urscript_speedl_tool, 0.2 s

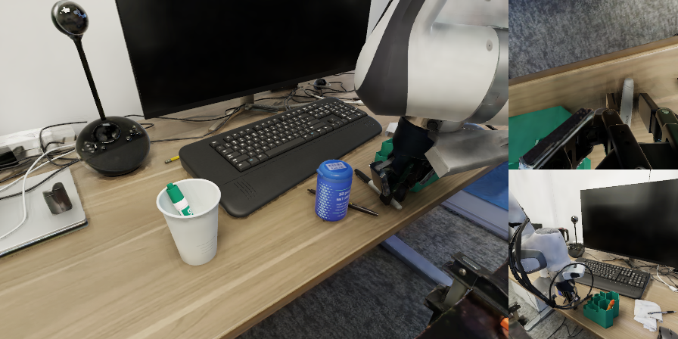R 241 352 446, -5 99 15, -95 0 -33, 28. Camera 368, -2 54 84, 100 4 0

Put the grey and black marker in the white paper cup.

speedl(in_tool([0.002, 0.001, -0.002, 0.00, 0.00, 0.00]), a=5)
rq_move(174)
